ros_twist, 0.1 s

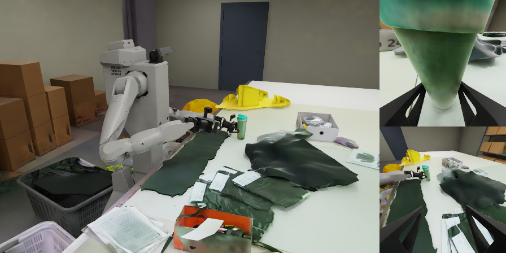R 522 -127 309, 40 86 -30, 91 -42 1, 88. L 571 491 70, 95 -25 -17, -26 -97 0, 61. Camera 928 -1651 881, -32 88 -34, 94 34 0

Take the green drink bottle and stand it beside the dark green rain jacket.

right_twist: {linear: {x: 0.002, y: -0.003, z: 0.002}, angular: {x: 0.00, y: 0.00, z: 0.00}}
right_gripper: {position: 0.090}
left_twist: {linear: {x: 0.003, y: 0.005, z: -0.011}, angular: {x: 0.00, y: 0.00, z: 0.00}}
left_gripper: {position: 0.021}
